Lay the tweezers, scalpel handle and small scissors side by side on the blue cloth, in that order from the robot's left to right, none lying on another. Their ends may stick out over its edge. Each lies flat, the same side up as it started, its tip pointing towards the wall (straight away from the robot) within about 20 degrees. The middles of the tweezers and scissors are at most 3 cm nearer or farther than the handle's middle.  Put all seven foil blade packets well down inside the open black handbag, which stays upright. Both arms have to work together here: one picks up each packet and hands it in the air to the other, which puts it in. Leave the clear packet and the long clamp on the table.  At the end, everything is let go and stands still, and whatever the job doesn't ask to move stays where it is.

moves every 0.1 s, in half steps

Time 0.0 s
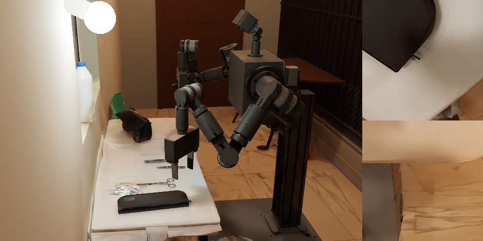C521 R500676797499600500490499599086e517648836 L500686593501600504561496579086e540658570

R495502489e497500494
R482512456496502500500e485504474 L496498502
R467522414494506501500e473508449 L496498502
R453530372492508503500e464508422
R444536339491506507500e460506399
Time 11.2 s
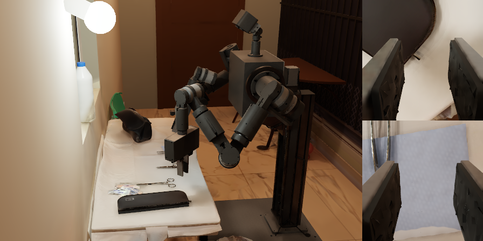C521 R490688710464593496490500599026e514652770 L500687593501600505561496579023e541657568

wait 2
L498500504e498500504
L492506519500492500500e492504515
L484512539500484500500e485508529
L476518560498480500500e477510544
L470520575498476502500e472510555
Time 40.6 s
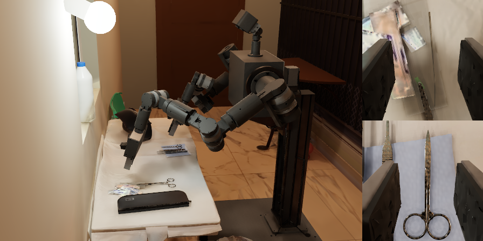C521 R485695715461592496489500599027e519661774 L443692618469594510515494599033e524635578

L480486420493516511500e521492454
L485486434493512509500e518492464
L491488451493508507500e513494473
L495494473498506504500e508496485
L497498490e503498494
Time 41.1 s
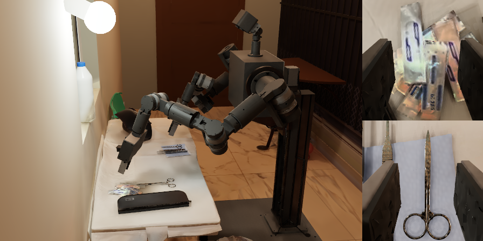C521 R485695715461592496489500599027e519661774 L441689605464593509524500597033e527634570

hold
hold
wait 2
R495496489494502501500e498498500
R484484464480510502500e494494501
R469468430462516500500e488486503
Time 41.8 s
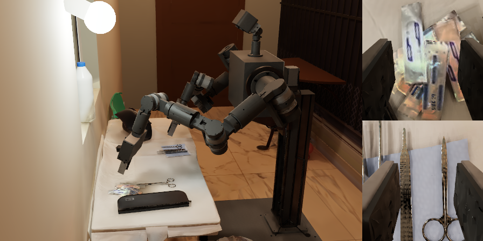C521 R483693710461591488494511599027e518661775 L441689605464593509524500597033e528634570

R456446405446522500500e481480506
R447424392436524497500e479476506
R445404390432524495500e479474506
R450392400432522493500e481474506
R458392417440518494500e483478506
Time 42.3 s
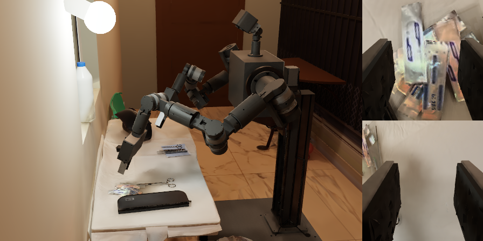C521 R470670683457573447516564575027e513655776 L440689605464593509524500597033e528634570

R466408440452512493500e487482505
R480440464472506497500e492488503
R493476487490504499500e496494500
R500496498
hold
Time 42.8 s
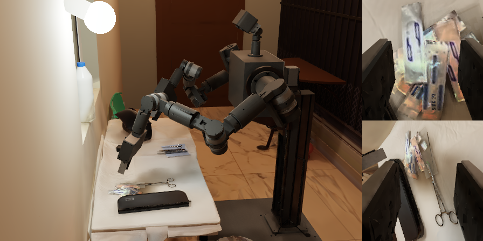C521 R467660676456564437522576562027e511653777 L440689605464593509524500597033e527635571

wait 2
L510544503497504492500e497512512
L533624509492512477500e493536531
L543640513493514475500e492540535
L525572509497506488500e498522518
L506516503
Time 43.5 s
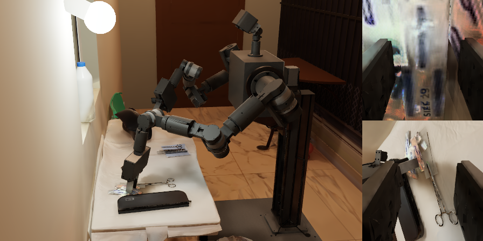C521 R467660676456564437522576562027e511653777 L447711606478597507531500595033e527641575

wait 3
L500502500
L500504498
hold
L500504500
L500504500e501516512
L500504500e501518512
